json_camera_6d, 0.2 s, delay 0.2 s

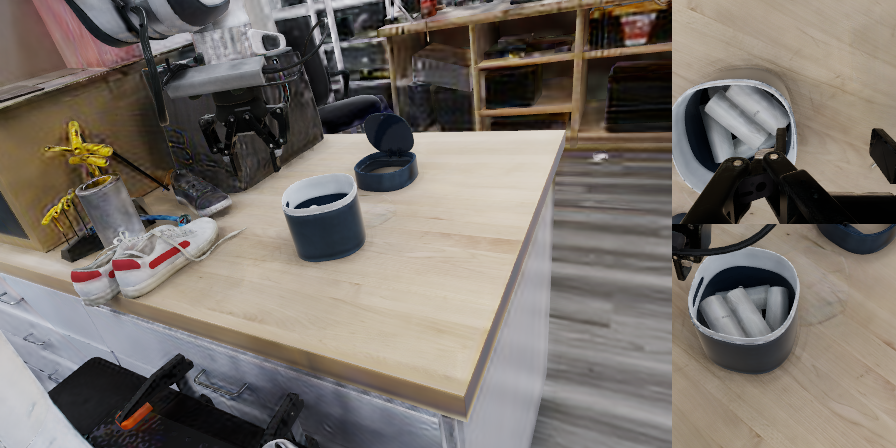R -130 -90 749, 17 88 44, -98 10 19, 64. Camera 423, -20 -86 -47
{"arm": {"position": [-0.130, -0.090, 0.749], "rotation": [-0.124, 0.459, -0.880, -0.977, 0.097, 0.189], "gripper": 0.064}}

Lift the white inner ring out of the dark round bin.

{"arm": {"position": [-0.101, -0.077, 0.788], "rotation": [-0.044, 0.480, -0.876, -0.978, 0.157, 0.135], "gripper": 0.064}}
